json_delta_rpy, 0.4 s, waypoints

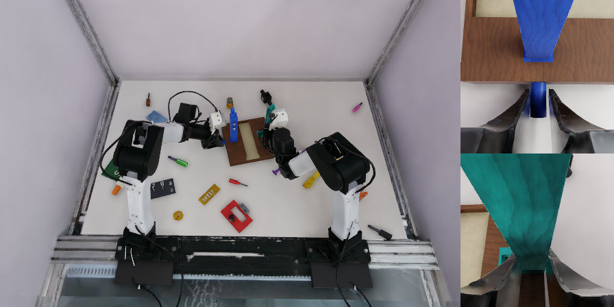R 446 -102 62, 95 19 -24, 19 -98 0, 24. L 409 79 33, 18 -85 -50, -97 -22 4, 16. Camera -185 27 990, 49 1 -87, 1 -100 -1

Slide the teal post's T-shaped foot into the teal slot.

{"right": {"position": {"x": -3.3, "y": 14.3, "z": -1.8}, "rotation": {"roll": 1.0, "pitch": 0.8, "yaw": 0.8}, "grip": 0.00}, "left": {"position": {"x": 1.3, "y": -3.9, "z": 2.9}, "rotation": {"roll": -0.5, "pitch": -1.1, "yaw": -1.0}, "grip": 0.00}}
